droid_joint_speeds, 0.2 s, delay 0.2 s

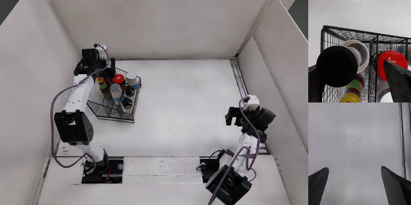R joints -41 44 30 -26 -35 -25, 228 -388 133, 83 2 -56, 2 -100 0, 91. L joints 1 97 90 -33 5 6, 465 304 215, 76 -7 -65, -11 -99 -2, 92. Camera -147 33 940, 49 0 -87, -1 -100 -1

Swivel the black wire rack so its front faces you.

[0.00, 0.00, 0.00, 0.00, 0.00, 0.00, 0.00, -0.20, 0.06, 0.07, -0.01, 0.09, 0.01, 0.00]
